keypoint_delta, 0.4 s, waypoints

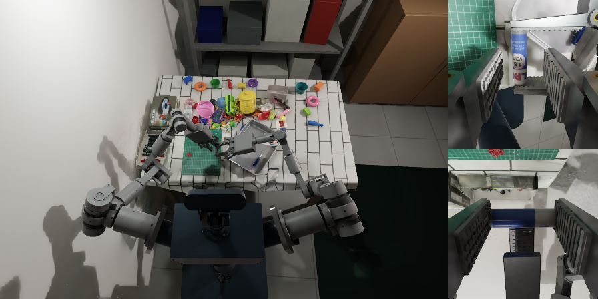R -60 1171 623, -90 43 -1, 1 -1 -100, 47. L -77 1143 623, 42 91 1, 91 -42 -1, 31. Camera 1321, -2 88 47, 100 2 0

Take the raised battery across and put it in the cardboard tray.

R500500500500501493500500506 L505515500503499500495502500
